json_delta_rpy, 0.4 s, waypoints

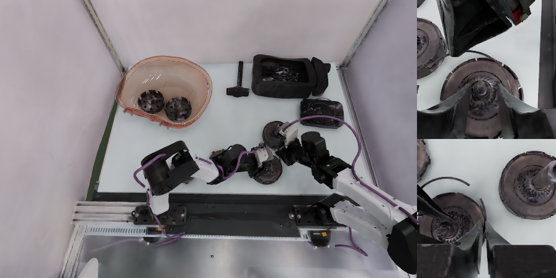R 231 -153 92, 61 54 -58, 66 -75 0, 4. L 185 -110 70, 21 -93 -31, -98 -22 1, 35. Camera -156 64 950, 46 6 -88, 2 -100 -6

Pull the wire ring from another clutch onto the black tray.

{"right": {"position": {"x": -0.4, "y": -0.8, "z": -0.9}, "rotation": {"roll": -0.4, "pitch": 1.0, "yaw": -0.1}, "grip": 0.00}, "left": {"position": {"x": -5.3, "y": 19.9, "z": 55.0}, "rotation": {"roll": 3.0, "pitch": 0.7, "yaw": 1.9}, "grip": 0.42}}
